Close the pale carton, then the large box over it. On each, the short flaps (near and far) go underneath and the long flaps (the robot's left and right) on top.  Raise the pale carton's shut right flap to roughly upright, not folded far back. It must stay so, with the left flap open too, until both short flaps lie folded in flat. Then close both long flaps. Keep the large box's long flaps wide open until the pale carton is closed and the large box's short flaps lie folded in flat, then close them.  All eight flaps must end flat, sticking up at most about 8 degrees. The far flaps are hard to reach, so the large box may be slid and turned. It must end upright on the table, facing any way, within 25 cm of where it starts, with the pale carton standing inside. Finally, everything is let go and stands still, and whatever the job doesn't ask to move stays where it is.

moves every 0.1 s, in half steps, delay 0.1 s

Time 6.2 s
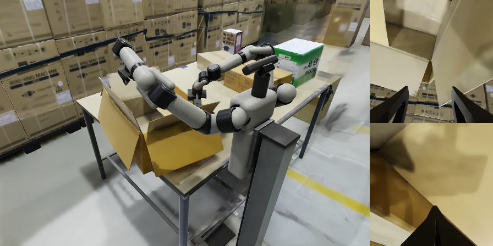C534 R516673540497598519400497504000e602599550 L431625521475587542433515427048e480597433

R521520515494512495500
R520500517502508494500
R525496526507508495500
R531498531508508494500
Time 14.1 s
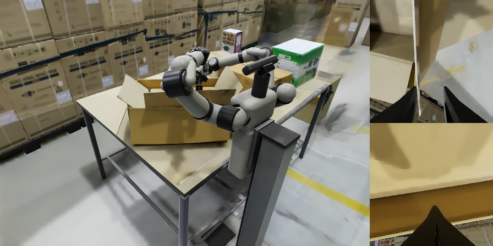C534 R518672617482580558402484492000e605604554 L493630514466594510516516403030e493580420

R486484454498494499500 L487482497505496491470
R484486440498494499500 L473484498509492489470
R478486420497490497500 L462476499514488486482
R484486448497492500500 L476484498509494492500
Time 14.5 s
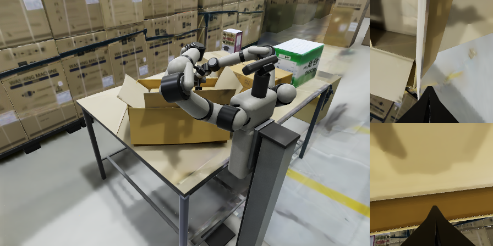C534 R515670606482581556402487487000e607601553 L490625513471595514521520404000e492583418

R490490453498494499500 L466492498509494492500
R488496436498492499500 L453494497513490490500
R482498415497488497500 L441496496514488486500
R486496447498494499500 L463496498509494492500
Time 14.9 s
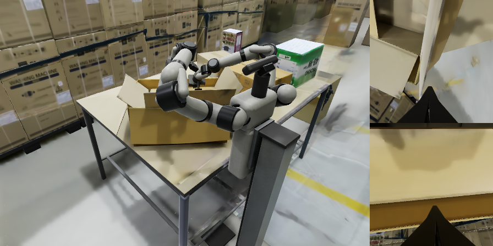C534 R513669595480581555402488482000e608599552 L482622513476595521528527408000e489589414

R491502454498494499500e504508501 L458500494512492492500
R493510437500492497500e504510501 L444502490516490490500
R491520423498488496500 L433508486519488487500
R498538436497488495500 L434510482523486485500
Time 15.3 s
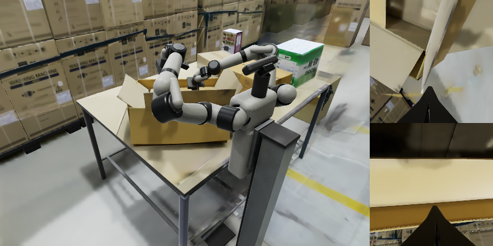C534 R511668584479582554403489477000e608599551 L471622513479593529536535414000e485599411

R496544445498490496500 L435510478526486485500
R497540456497492497500 L450512482519488487500
R497552482500492497500 L457514483519488487500
R498564506503492500500 L456512482523488488500
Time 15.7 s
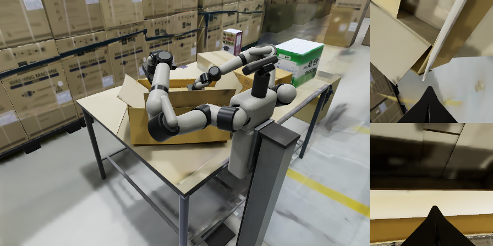C534 R511675576478583552404492473000e607600552 L460623509484590541547544423000e482613406

R499556504 L466512485519492490500
R502556510506500499500 L470508489519492490500
R498556519516500503500 L470504489520490491500
R501554511510500500500 L473504488518492491500
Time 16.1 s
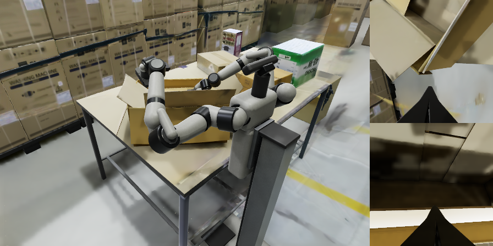C534 R511685579477579557405493471000e604604553 L454625507488585551555549432000e482623404

R508546519514504496500 L475506490518492491500
R506526546529508496500 L472504490522492489500
R512496541526510500500 L468508489528490485500e518542481
R517468527513510506500 L466512488531488481500e519542480
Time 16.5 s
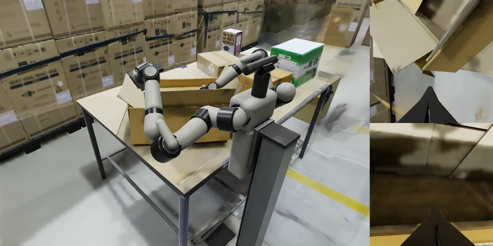C534 R512691585480572567404498473000e599607554 L449625505489577562562554443000e484631402

R500500500500500500500 L500500500500500500500
R500500500500500500500 L500500500500500500500
R498502496 L499490502
R497496497 L493498496507498498500
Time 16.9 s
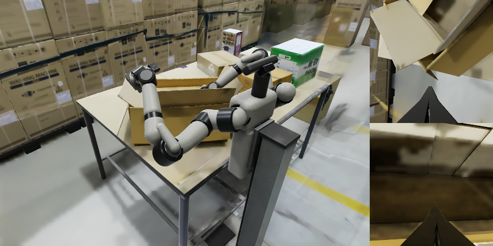C534 R514690586481570569403498475000e599606554 L446625504490573568565556449000e485633400

R497498495
R497500495
R495498496
R495476509501500506500 L494504492511496493500
R498454522501504508500 L487506484520492488500
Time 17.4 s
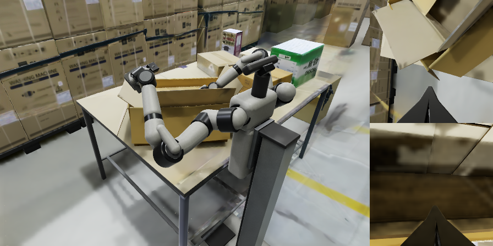C534 R513689586481570569403498475000e599606554 L445624504489571569566557452000e486635400

R499440530500506510500 L487508481521490484500
R498436534502508510500 L487506484520492485500
R498430540502510510500 L487502487521492487500
R500424541502510510500 L487506487523492485500
